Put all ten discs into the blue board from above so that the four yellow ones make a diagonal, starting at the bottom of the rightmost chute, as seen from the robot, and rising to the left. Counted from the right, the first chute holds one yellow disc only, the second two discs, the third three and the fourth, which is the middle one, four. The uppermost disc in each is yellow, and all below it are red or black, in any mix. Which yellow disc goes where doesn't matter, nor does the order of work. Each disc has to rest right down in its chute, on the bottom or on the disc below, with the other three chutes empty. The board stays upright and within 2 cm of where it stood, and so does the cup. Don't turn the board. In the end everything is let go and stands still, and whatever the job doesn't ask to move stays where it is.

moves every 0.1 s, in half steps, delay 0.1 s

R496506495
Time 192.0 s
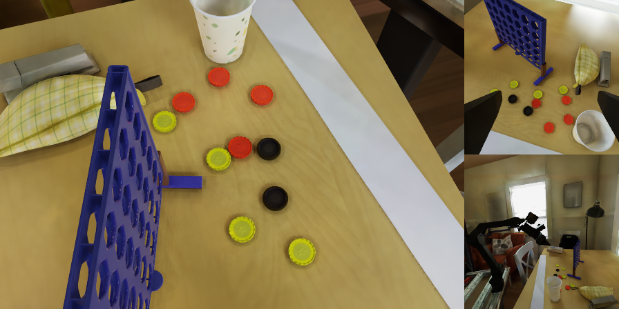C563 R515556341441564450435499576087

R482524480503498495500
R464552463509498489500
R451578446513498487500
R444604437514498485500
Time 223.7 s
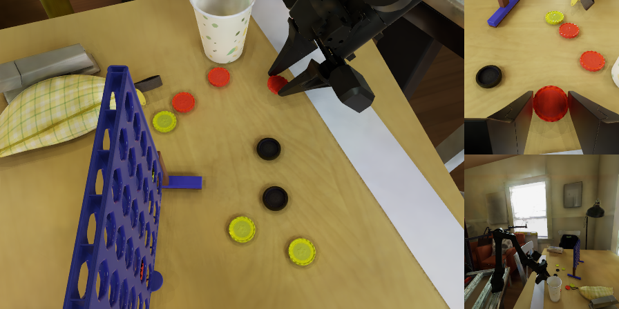C563 R515626341428563473466501594029

hold
hold
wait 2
R495494492501498503500
R481480470499494509500
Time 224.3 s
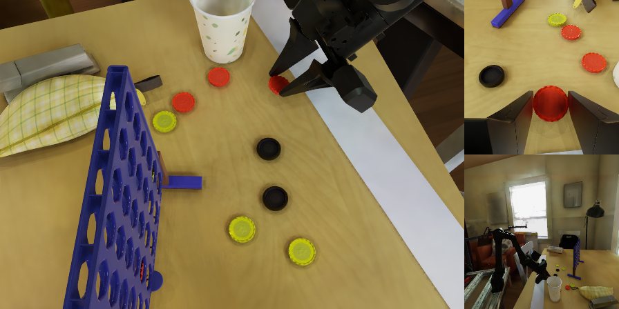C563 R515625340427563472465501594029

R462460438499488518500
R445440408497480528500
R436422388497478537500
R431408376497476545500
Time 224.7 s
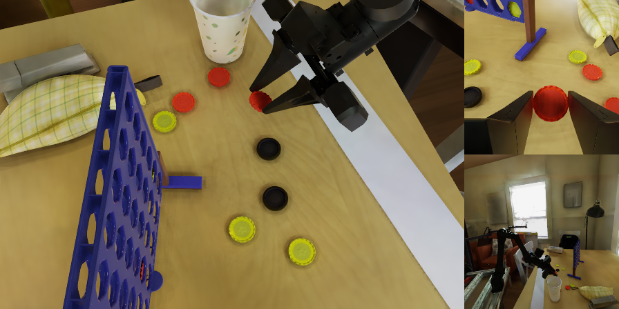C563 R506617326422551464456496590029

R431396369498478550500
R438390368498480555500
R446386375497484556500
R455386388497488556500
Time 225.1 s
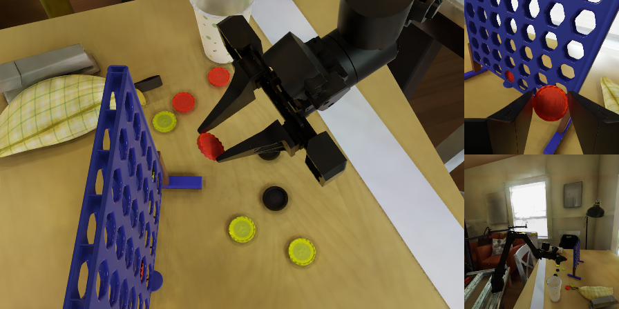C563 R493597300416522451447480582029

R466392401498492555500
R476404419497498552500
R485418435499500546500
R492432451498502538500
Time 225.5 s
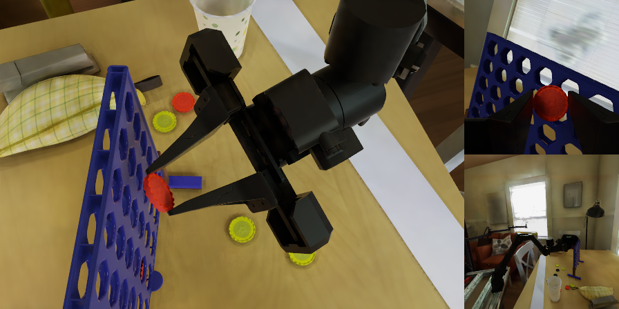C563 R486578281417489446453462580029

R497452466498502527500
R498472483498504515500
R501488494499502506500
hold
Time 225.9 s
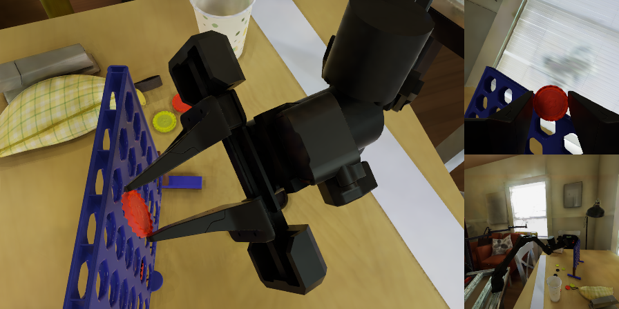C563 R485569274419475447461456581029

hold
R498504499
hold
hold
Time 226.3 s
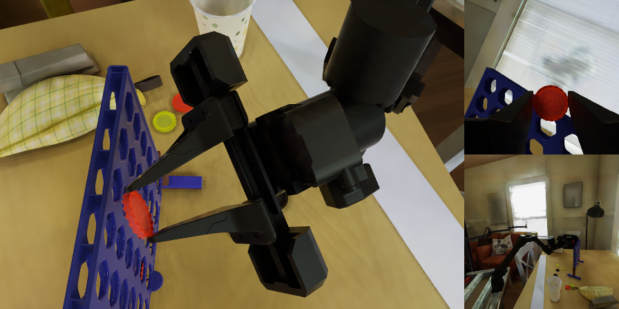C563 R485569274419475447461456581029

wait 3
R490494501498504508500
R480486502495508516500
R476480502495510520500
R483484502495506516500
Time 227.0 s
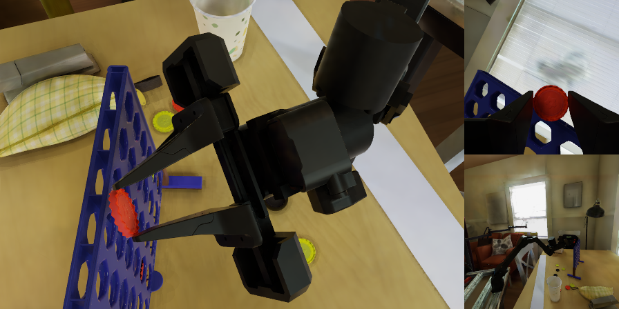C563 R483567274419468450467455583029

R488492500495506513500
R488496500495506513500
R488498500496508514500
R489498503497506512500
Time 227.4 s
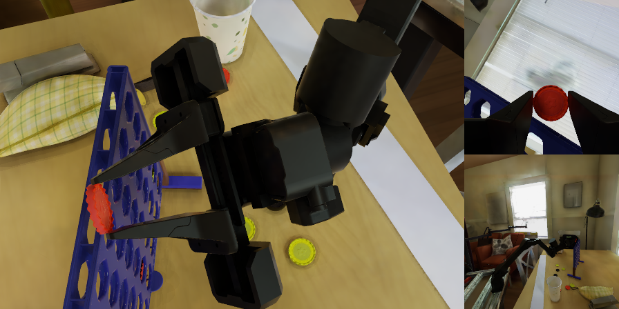C563 R480566274421459455475455586029

R489500503497506510500
R493498500498506508500
R493500500499504506500
R493502500
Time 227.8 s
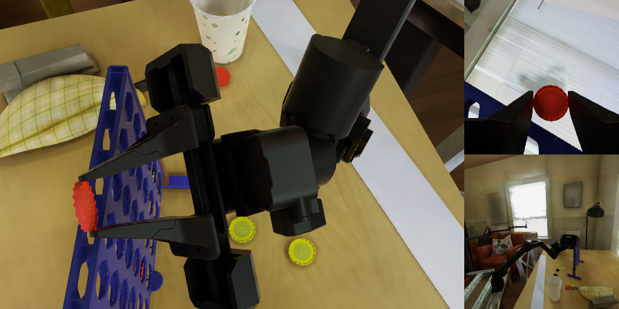C563 R478566275422453459481455587029

R493502500
R496502500
R501506498
R500510500
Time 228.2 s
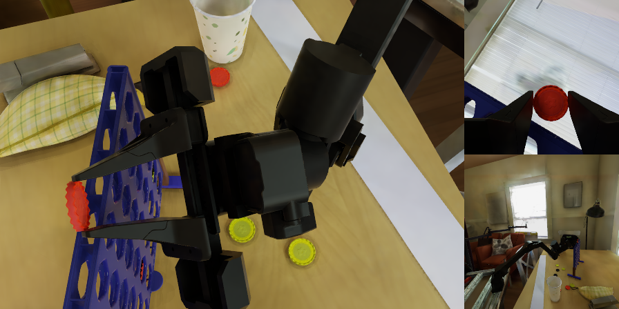C563 R476567275422452459482455587029

R500510500
R500510500
R500506500
hold
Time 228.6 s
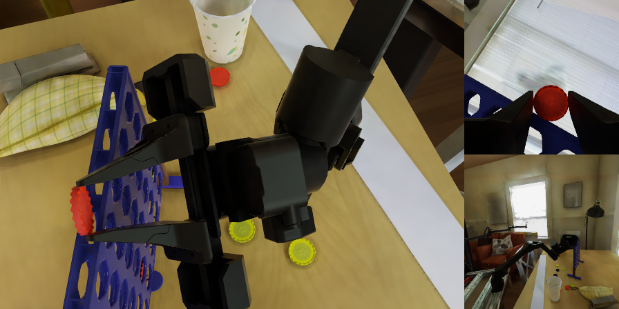C563 R477568275422452459482455587029

hold
hold
hold
R500498500501500498514
R501494498500500500507
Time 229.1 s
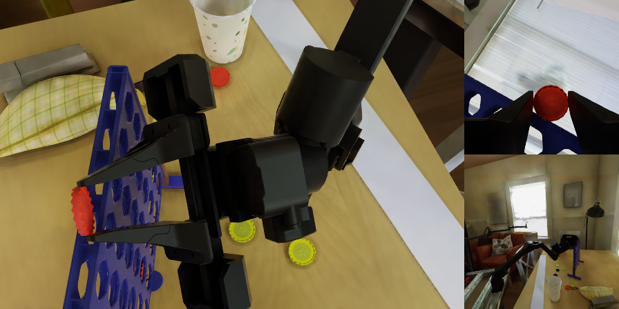C563 R477568275422452459482455587032

R509492505501496494500
R516494509503494488500
R520488509505490480500
R521486508508488475500
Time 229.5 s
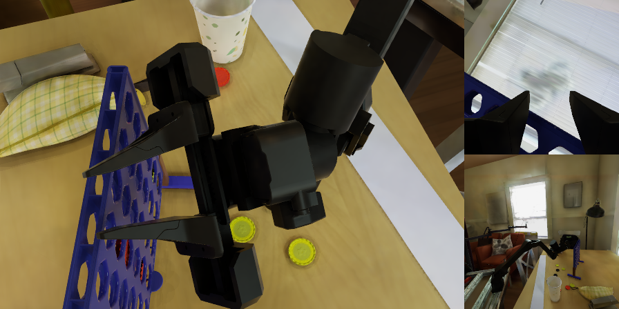C563 R478568276421457456477455586036

R520484509510490471500
R520486509512492472500
R521486512513494473500
R522488510513494473500
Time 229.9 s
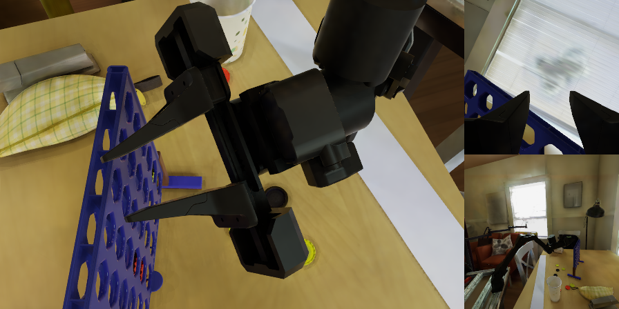C563 R483565278418477448462454581036

R520486509513494473500
R522486510516496472500
R515490506510498483500
R504496505
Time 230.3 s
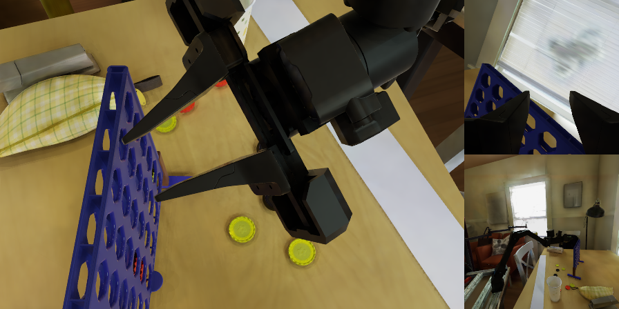C563 R487563279417498445452455575036

R500496500
hold
hold
hold
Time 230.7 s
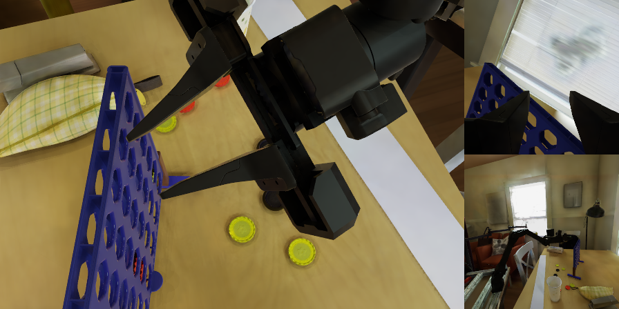C563 R487562280417499445451455575036

hold
R501510503501498498500
R499542509508494486500
R499586521517492471500
R506630536524490456500
R519660558528492445500
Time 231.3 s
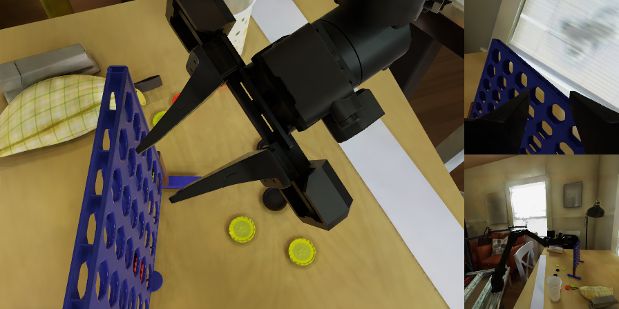C563 R487574283420514442442457569036

R536674577530494434500
R554676597529498427500
R572664610527504423500
R582642613524510428500
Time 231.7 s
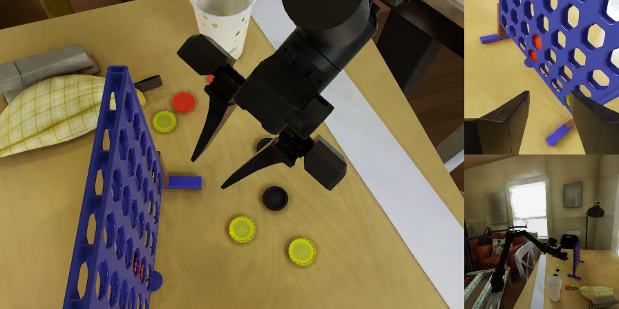C563 R496607300438559448425475561036

R584612603520512435500
R572578582515512451500
R547544551508508470500
R518518520503504488500
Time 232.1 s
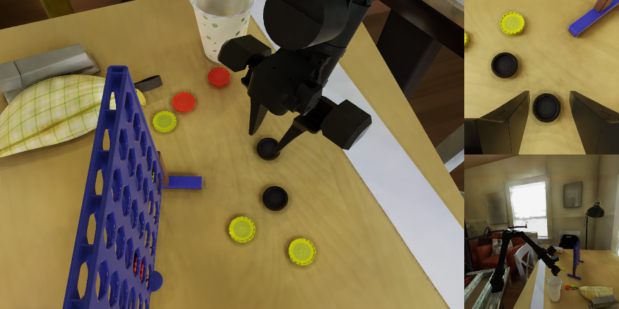C563 R511626319464585461425498566036

R503502502
hold
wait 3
R499504497500500500507
R498508496500500500507
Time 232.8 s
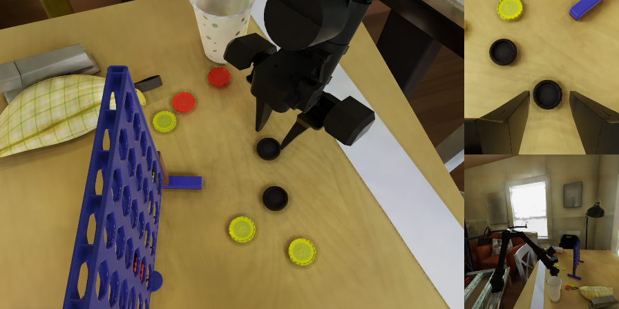C563 R512627321466586462426500567037

R497512498500500500505
R499510497
R499510497
R498510499
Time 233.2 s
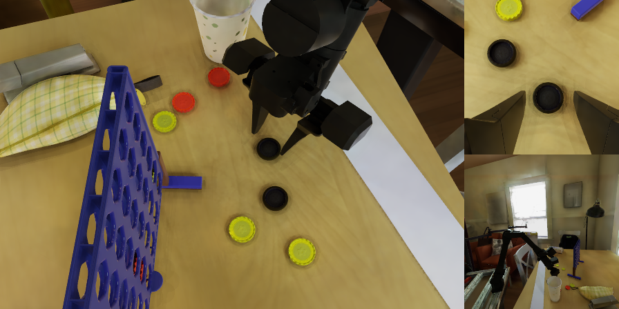C563 R512629320466586462426500567043

R499510497
R499510497
R497510498
R499510497
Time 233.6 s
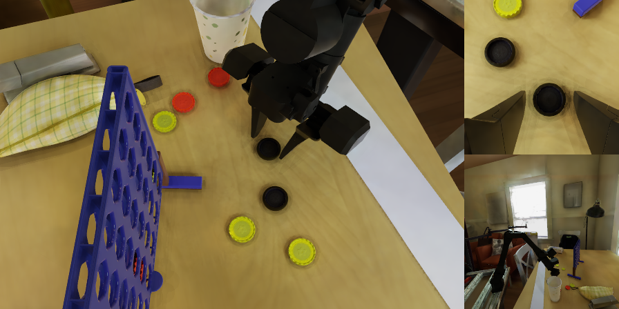C563 R512631320466586462426500567043

R498508496
R499510497
R498510499
R500508500
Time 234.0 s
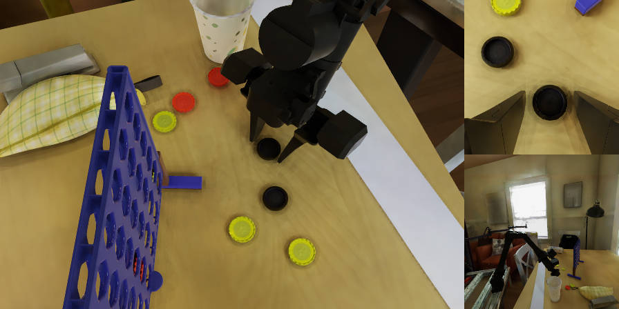C563 R511632319466586462426500567043

R500504500
hold
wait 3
R502502501500498500495
R500502500500498500495
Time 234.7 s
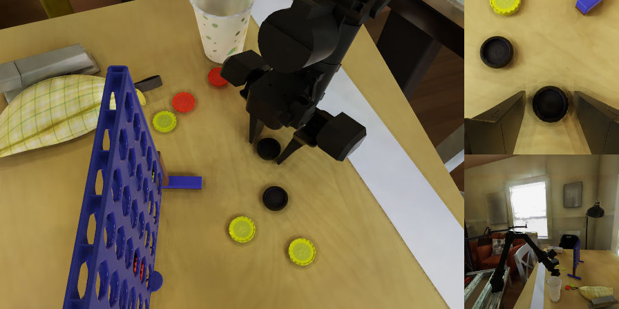C563 R511633319466586462426500567042

R499502502500500500493
R500500500500500500493
R502500501500500500493
R502500501500500500494
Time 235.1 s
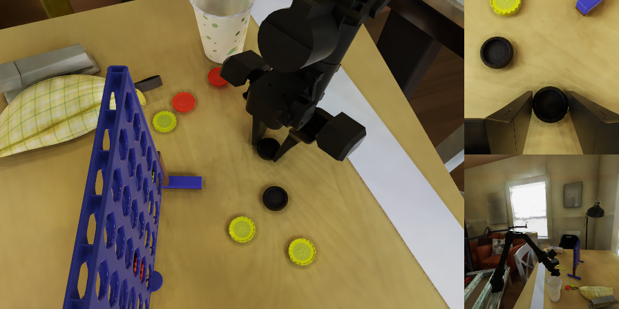C563 R511633319466586462425500567031

R500492500500500500495
R500480500500502500495
R498478499498498508506
R497480498493496517500
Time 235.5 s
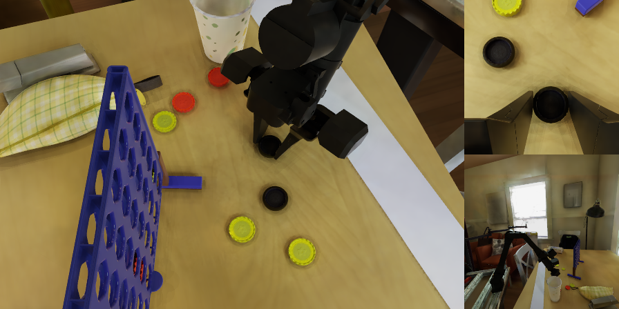C563 R511631319466586462426500567029

R498488499492494521500
R498486499492494521500
R497484498494496522500
R498486499494496522500
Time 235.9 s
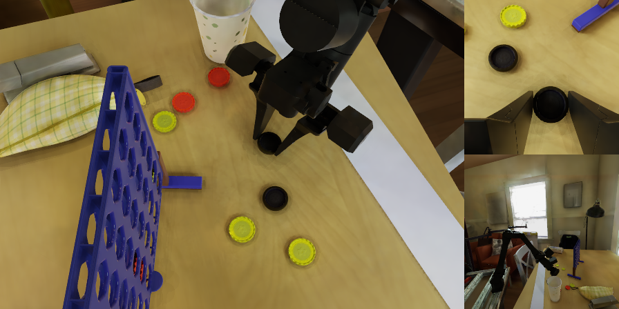C563 R511629319457579456423493564029

R498484499492496521500
R498484499492496521500
R498490499495498513500
R498496499
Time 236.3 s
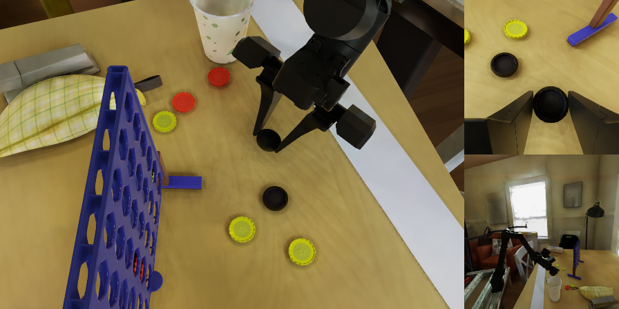C563 R511626319448570452423485562029

hold
hold
R492490493498498503500
R477472475495498516500
R454444452489496531500
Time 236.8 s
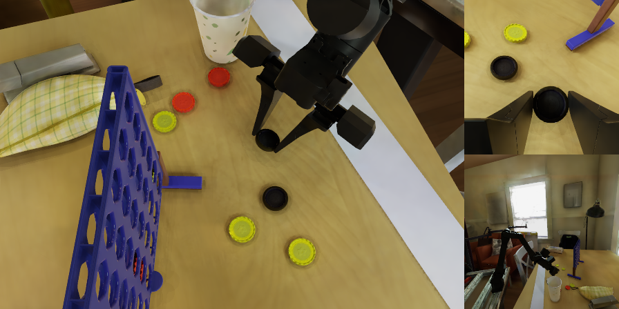C563 R510625318446568451423484562029

R437416433484496546500
R430392426481496556500
R430374426480500562500
R437362433479504564500
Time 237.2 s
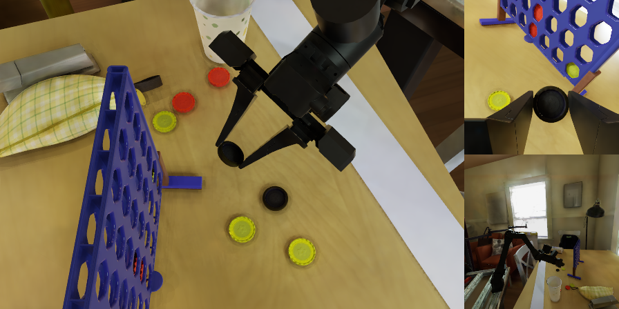C563 R497609304430542443429466562029

R449358445475510562500
R462364459475514557500
R474376473477514551500
R484398484480514542500
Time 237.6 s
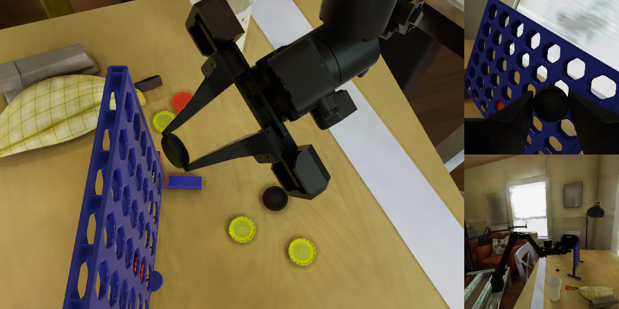C563 R487582293417500444451451572029

R492424493483512529500
R497454498490508517500
R500482500496504507500
R500496500
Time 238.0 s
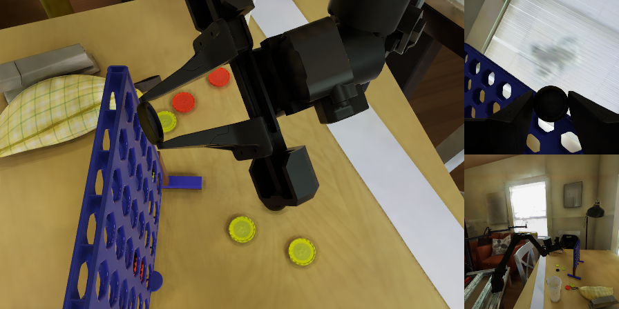C563 R486569291416480451465450580029

hold
R499496502
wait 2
R490492501498504508500
R481484501494506515500
R476480502492508521500
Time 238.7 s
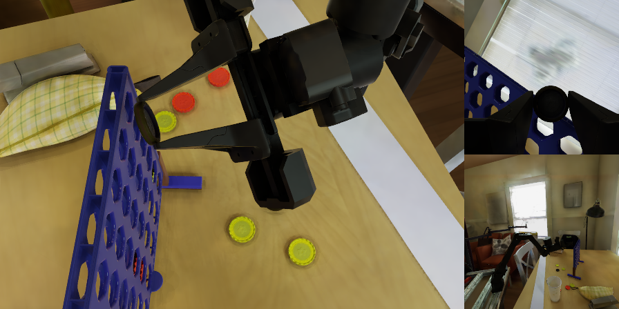C563 R484568291416476452468450581029

R481484501494506515500
R487490499495506513500
R488498500497506512500
R489502503497506512500
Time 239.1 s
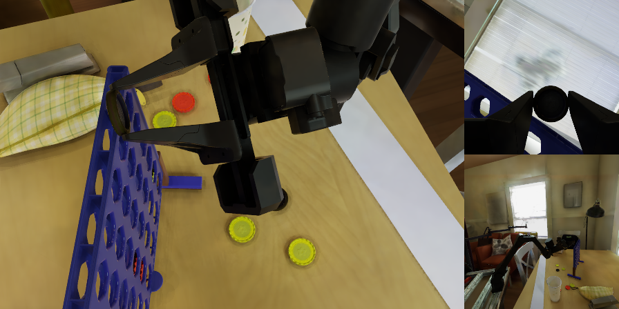C563 R481566291417465457477451584029

R490500501498506511500
R491498499497504510500
R491500499498504508500
R493502500499502506500
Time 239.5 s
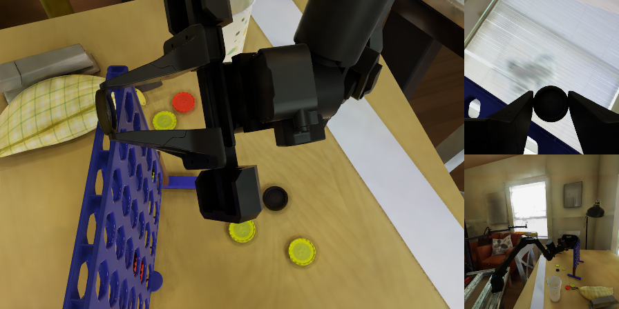C563 R479566291418458461484451586029

R493504500
R493502500
R496504500
R498508499
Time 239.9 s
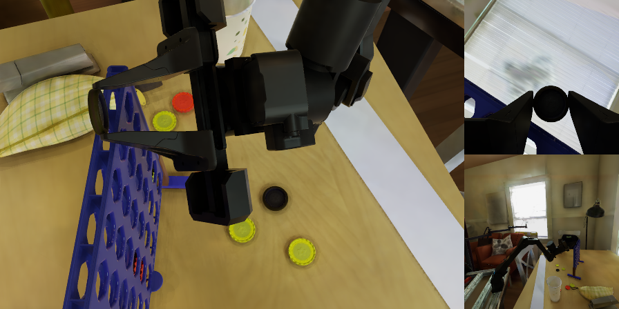C563 R477566292419456462486451586029

R500510500
R500510500
R500508500
R500506500
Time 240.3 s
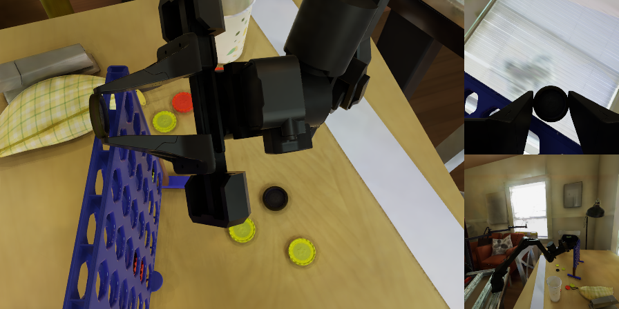C563 R477568292419456462486451586029

hold
hold
hold
R500498500500502500514
R500494500500502500507
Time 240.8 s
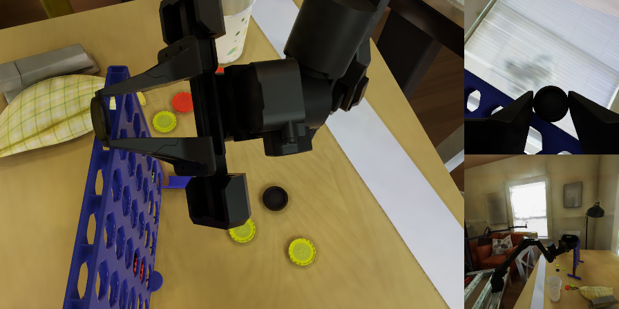C563 R477568292419456462486451586032

R507492504501498494500
R514496504503494488500
R514496504502494489500
R516492505506492482500
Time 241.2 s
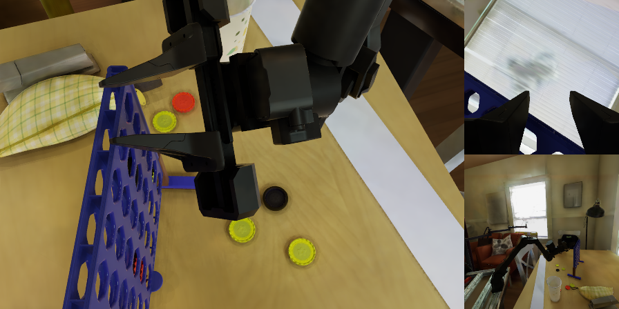C563 R479567292417460460482451585036

R518492508509490473500
R521488508510490467500
R521490508512492468500
R522488506514494469500
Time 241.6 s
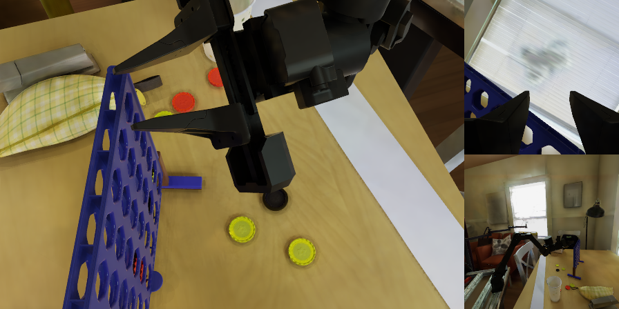C563 R482565294414479453469450581036

R522488510516496470500
R513494505508498482500
R503498502503498495500
hold
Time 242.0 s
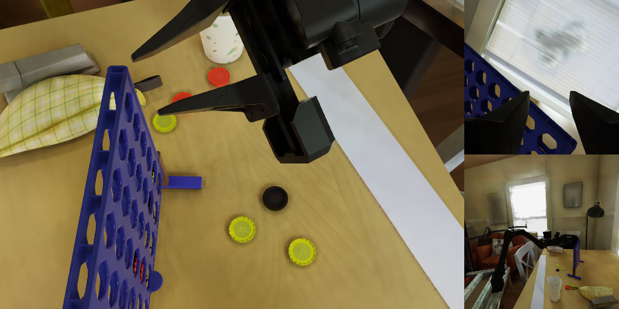C563 R486563295413497450458451576036

hold
hold
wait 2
R502510497502498497500
R504536489505494487500
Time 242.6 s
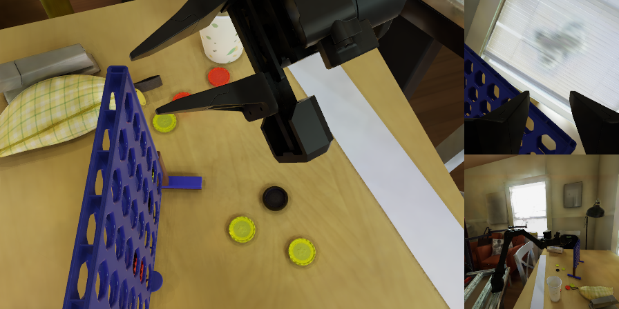C563 R485563295414497450458450576036

R511572481511488474500
R517608480516484461500
R529634482520482449500
R540650491521482440500
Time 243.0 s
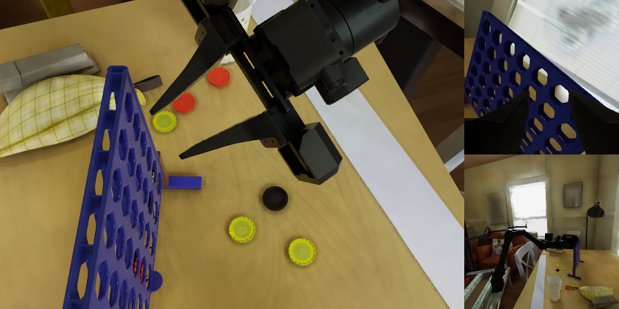C563 R488579292419518444442455568036

R553658505522486434500
R565654520523490430500
R574640532523496430500
R575622542521502436500
